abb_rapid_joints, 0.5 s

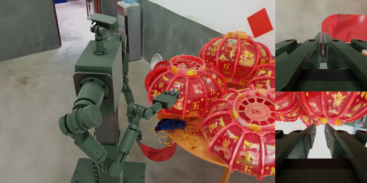R joints 117 -97 38 108 21 -49 -8, 460 97 452, 43 89 -18, -90 41 -15, 20. L joints -87 -96 94 -17 -96 -10 -1, 219 407 -325, 24 6 -97, 97 7 25, 1. Torso joints 281. Base. Head 62 60. Camera 355 -1160 1298, -8 82 -56, 100 10 0
T_ROB_R: MoveAbsJ [116.8,-97.3,37.7,108.3,21.1,-49.0,-8.1], vmax, fine, tool0;
T_ROB_R: g_MoveTo 20.1;
T_ROB_L: MoveAbsJ [-87.4,-95.6,94.5,-17.3,-95.7,-9.9,-0.8], vmax, fine, tool0;
T_ROB_L: g_MoveTo 1.5;
Set_torso [280.8];
Set_base [0.0,0.0,0.0];
Set_head [62.0,59.9];

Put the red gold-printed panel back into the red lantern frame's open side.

T_ROB_R: g_MoveTo 20.0;
T_ROB_L: g_MoveTo 0.0;
Set_base [1.3,-6.5,2.8];
Set_head [61.8,60.0];
